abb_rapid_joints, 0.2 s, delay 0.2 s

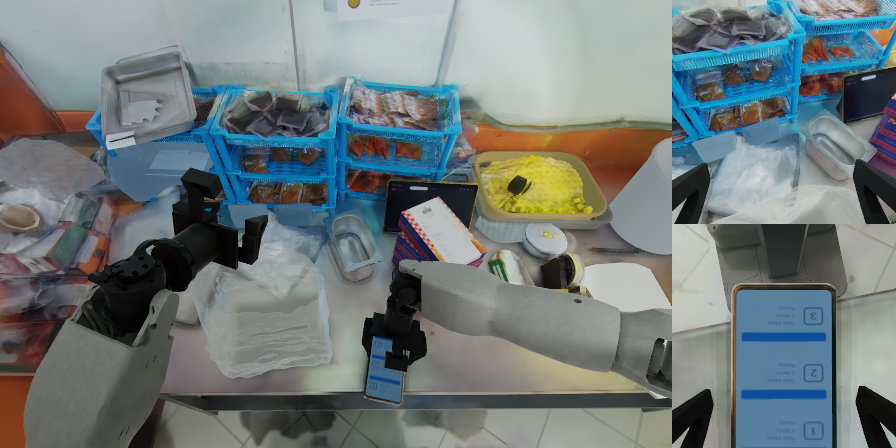R joints -43 -37 85 92 19 25 78, 352 -61 62, -45 9 -89, 19 98 0, 89. L joints -13 28 3 -136 33 54 -1, 491 221 409, 85 -31 -43, -34 -94 0, 89. Torso joints -103. Base. Head 0 55. Camera 161 60 849, 58 0 -82, 0 -100 0
T_ROB_R: MoveAbsJ [-43.3,-37.0,85.2,92.2,18.6,24.7,78.0], vmax, fine, tool0;
T_ROB_R: g_MoveTo 89.2;
T_ROB_L: MoveAbsJ [-13.2,28.0,3.2,-136.5,32.6,54.5,-1.0], vmax, fine, tool0;
T_ROB_L: g_MoveTo 88.8;
Set_torso [-103.3];
Set_base [0.0,0.0,0.0];
Set_head [0.0,54.7];

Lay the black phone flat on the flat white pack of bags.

T_ROB_R: MoveAbsJ [-43.3,-32.2,87.4,87.5,18.8,21.1,83.0], vmax, fine, tool0;
T_ROB_R: g_MoveTo 88.9;
Set_base [-0.1,0.0,0.0];
